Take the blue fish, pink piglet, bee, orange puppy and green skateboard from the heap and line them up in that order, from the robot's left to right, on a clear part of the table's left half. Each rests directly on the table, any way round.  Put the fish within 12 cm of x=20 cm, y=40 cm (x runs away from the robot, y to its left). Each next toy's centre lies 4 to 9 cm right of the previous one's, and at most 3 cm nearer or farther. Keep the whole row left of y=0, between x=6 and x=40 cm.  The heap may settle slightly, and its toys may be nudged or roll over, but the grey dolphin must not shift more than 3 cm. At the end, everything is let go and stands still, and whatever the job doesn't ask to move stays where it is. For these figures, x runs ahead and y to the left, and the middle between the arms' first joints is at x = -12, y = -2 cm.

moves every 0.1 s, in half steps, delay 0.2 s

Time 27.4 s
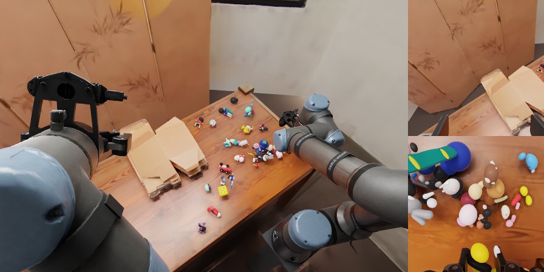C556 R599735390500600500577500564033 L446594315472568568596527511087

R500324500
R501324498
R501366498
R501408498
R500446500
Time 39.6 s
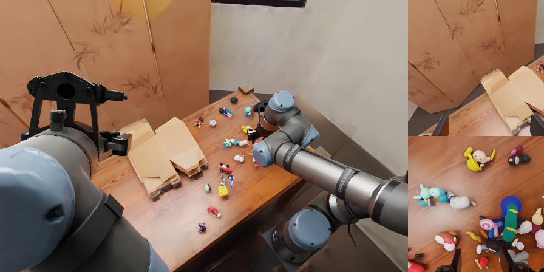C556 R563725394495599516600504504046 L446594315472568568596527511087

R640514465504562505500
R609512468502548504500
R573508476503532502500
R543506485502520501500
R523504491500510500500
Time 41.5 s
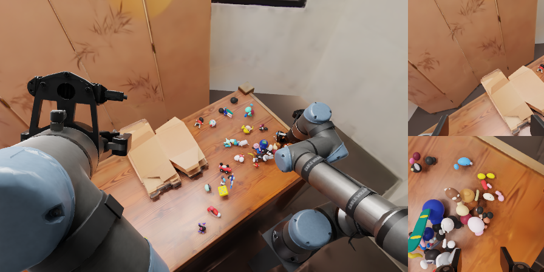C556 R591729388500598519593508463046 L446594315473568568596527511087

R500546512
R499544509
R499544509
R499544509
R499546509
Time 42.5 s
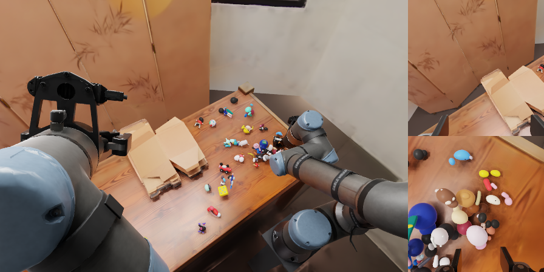C556 R590742391500598519593507464046 L446594315473568568596527511087

R498544511
R498546511
R498546511
R499542509
R498534506
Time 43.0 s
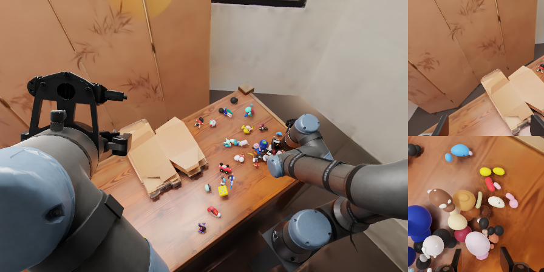C556 R590749393500598519593507464046 L446594315473568568596527511087

R498526506
R499516504502500501460
R498510503502500501460
R499504502502500501460
hold
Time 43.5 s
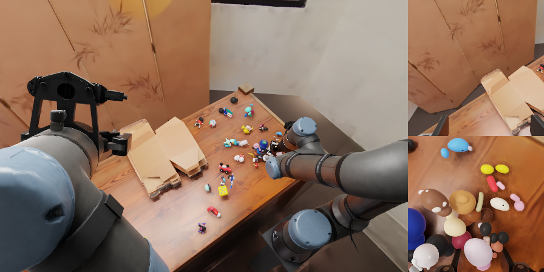C556 R590754393500598519593508464046 L446594315473568568596527511087

R499500502500500500463
R500500500500500500470
R500488500500500500470
R500476500500500500470
R500434500
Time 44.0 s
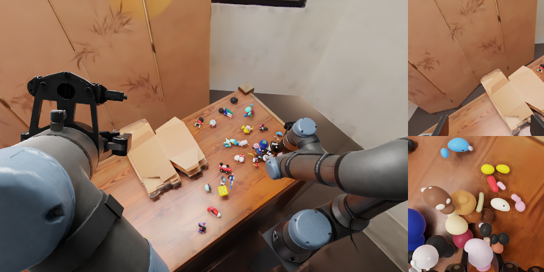C556 R590754394499598520593508464030 L446594315473568568596527511087

R498396503
R498362503
R499342502
R499332502
R500326500
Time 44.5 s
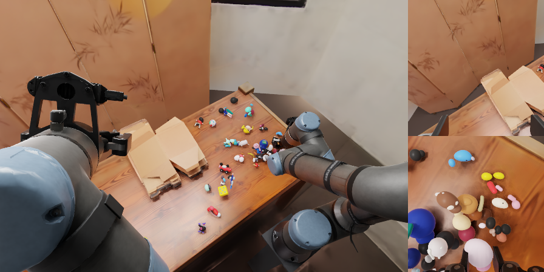C556 R590744394499598519593508464030 L446594315473568568596527511087

R500324500
R501322498
R501364498
R501404498
R501444498
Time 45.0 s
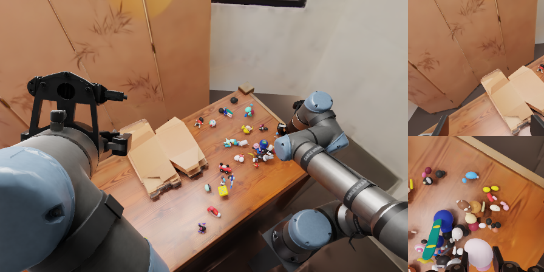C556 R590719394499598520593508464030 L446594315473568568596527511087

R500470500
R500484500
R500492500
R500494500
hold
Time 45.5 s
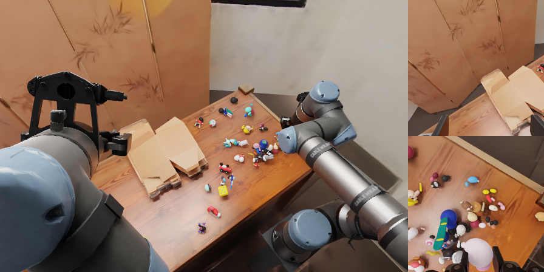C556 R590710394499598520593508464029 L446594315473568568596527511087

hold
hold
R491502503500496500490
R466502511500486500490
R427504524498470499490
R377504534498452499490
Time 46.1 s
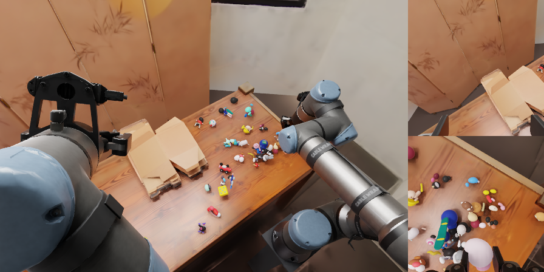C556 R590709394499598520593508464029 L446594315473568568596527511087

R322506542498432499490
R267510539497412498490
R213514525497394498490
R264514513497414498490
R231518491498402499490
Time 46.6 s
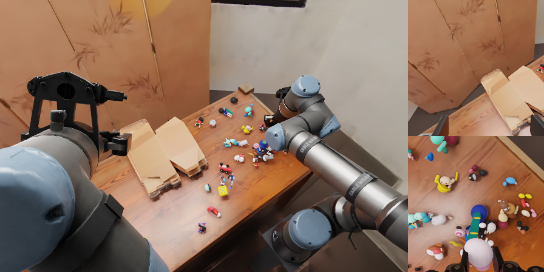C556 R570710399495598518599507490029 L446594315473568568596527511087

R196526461498390499490
R251522461498410499490
R210530425498396499490
R285524434498422499490
R240534393498404499490
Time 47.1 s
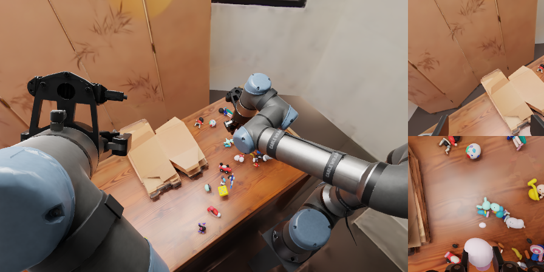C556 R529712398487598512591507541029 L446594315473568568596527511087

R304528413500428500490
R256538362499408502490
R313530388499428502490
R271542331499408502490
R327534366500430500490
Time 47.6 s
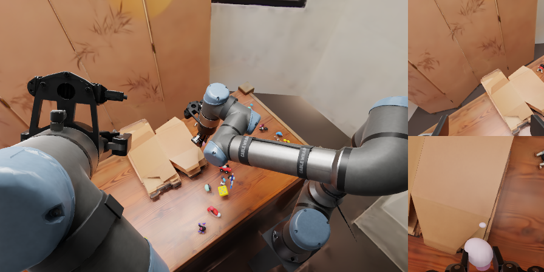C556 R494717384484599505564507577029 L446594315473568568596527511087

R293548308500410500490
R345538346500432500490
R320550289499414502490
R365540333499434502490
R350550280499418502490
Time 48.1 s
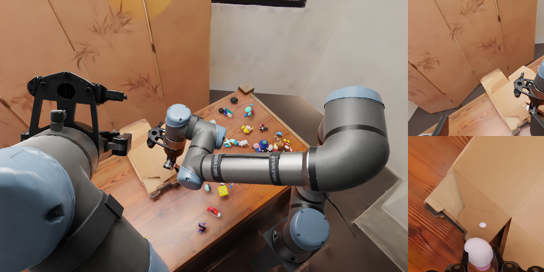C556 R465722361483598497527507596029 L446594315473568568596527511087

R390540328499438502490
R380550281499424502490
R384558250499418502490
R410548293499432502490
R420552278499430502490
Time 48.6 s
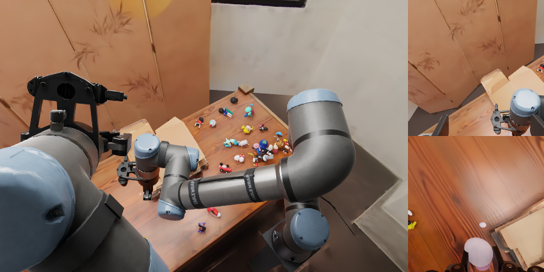C556 R444729332484598491489508599029 L446594315473568568596527511087

R436550286499434502490
R448548301499440502490
R463540337499452502490
R477528389500468500490
R488518435500480500490
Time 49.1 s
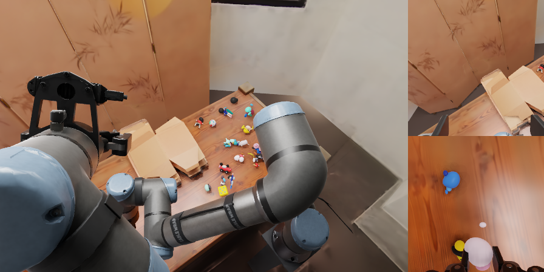C556 R432736299488598485455508589029 L446594315473568568596527511087

R494510465500490500490
R498506482
R499504490
R499504494
hold
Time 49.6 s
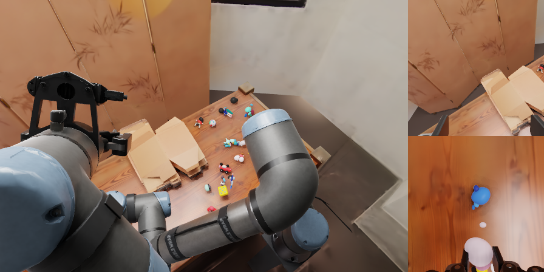C556 R430739288489598484445508583029 L446594315473568568596527511087

hold
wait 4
R502510501
R502522501
R502534501
R503544502
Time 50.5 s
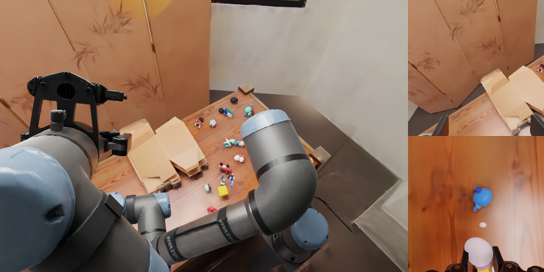C556 R430739288489598483445508583029 L446594315473568568596527511087

R502544501
R502546501
R502548501
R502550501
R503550502
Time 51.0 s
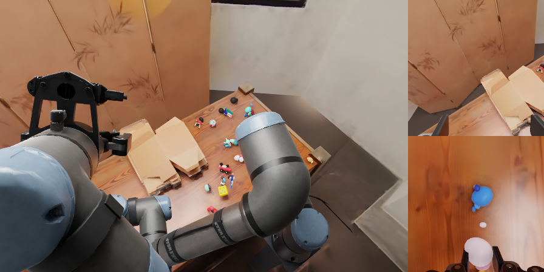C556 R430745288489598483445508583029 L446594315473568568596527511087

R503548502
R503540502
R502532501
R502522501500500500516
R502514501500500500516
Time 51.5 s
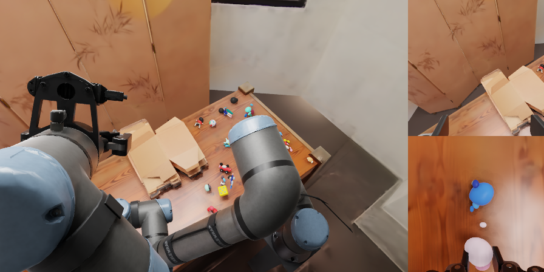C556 R430752288489598483445508583029 L446594315473568568596527511087

R502508501500500500516
R503504502500500500516
R503488502501500498516
R503472502
R502438501
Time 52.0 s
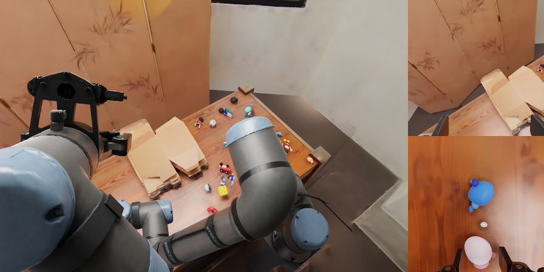C556 R430754288489598483445508583044 L446594315473568568596527511087

R500404500
R497378501
R498364499
R498356499
R500352500
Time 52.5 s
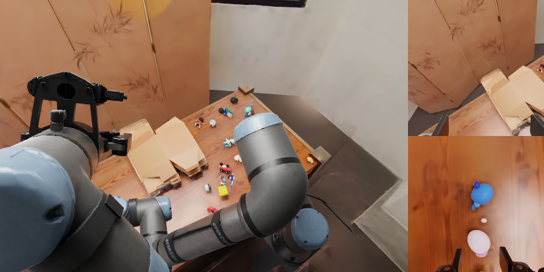C556 R430744288490598484445508583045 L446594315473568568596527511087

R500386500
R500420500
R500452500
R500474500
R500488500
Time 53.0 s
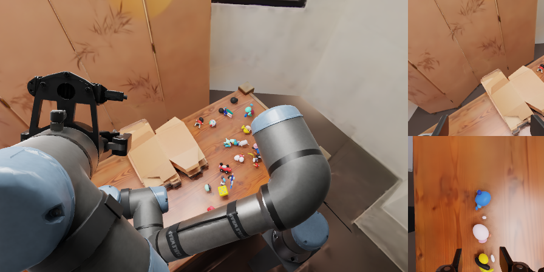C556 R430726288490598484445508583045 L446594315473568568596527511087

hold
R500504500
R500508500
R500508500
R500508500
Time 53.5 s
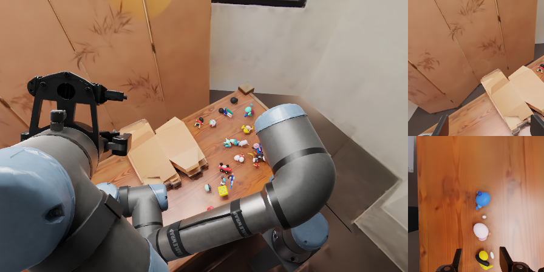C556 R430723288490598484445508583045 L446594315473568568596527511087

R500508500
R500508500
R500504500
hold
hold
